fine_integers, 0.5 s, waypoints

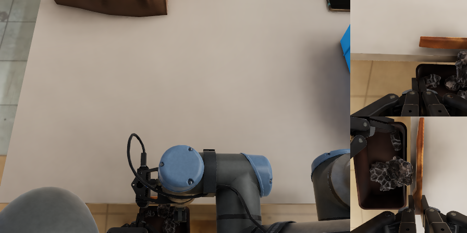R 140 -8 20, 0 0 -100, 100 0 0, 9. L 94 94 -21, 71 -5 -71, 0 -100 7, 3. Camera 1 -1 854, 40 1 -92, 0 -100 0
14031,-823,1983,-22148,-22249,33,941,9404,9361,-2068,28470,414,11755,310

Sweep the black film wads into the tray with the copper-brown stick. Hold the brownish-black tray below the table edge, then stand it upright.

10407,-872,2099,-22169,-22236,45,4,9399,9359,-2073,28460,418,11753,17
